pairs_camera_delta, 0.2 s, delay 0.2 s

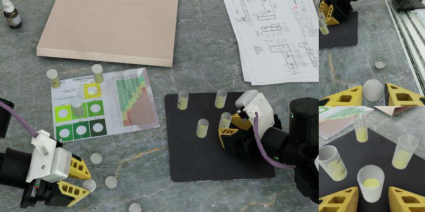R 141 42 807, -66 -26 70, 68 -61 41, 31. L -126 129 666, 90 28 35, -6 85 -52, 22. Camera 711, 1 -55 -83

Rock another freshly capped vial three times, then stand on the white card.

R: position x=-2 y=+1 z=+0 rotation rx=+0.0 ry=-0.2 rz=-0.3 grip=-31 | L: position x=+10 y=-62 z=-20 rotation rx=-1.4 ry=+0.5 rz=+2.2 grip=-22
